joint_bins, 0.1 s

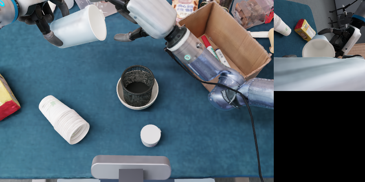R joints 55 -103 24 -58 -110 80 15, 409 69 317, -4 90 -42, 24 42 87, 94, tips -19 74 135, -30 158 143, -34 76 91, -46 75 79, -60 76 58. L joints -93 -30 16 -117 25 17 -14, 404 174 274, -23 -63 -74, 97 -7 -24, 64, tips 5 86 126, 19 145 140, 25 79 87, 42 76 78, 55 79 64. Camera -7 -5 859, 42 1 -91, 4 -100 1

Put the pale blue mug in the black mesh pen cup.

129 125 129 130 129 127 127 249 128 128 128 128 128 128 128 128 128 128 128 128 128 128 128 128 128 128 128 128 128 128 46 128 128 128 128 128 128 128 128 128 128 128 128 128 128 128
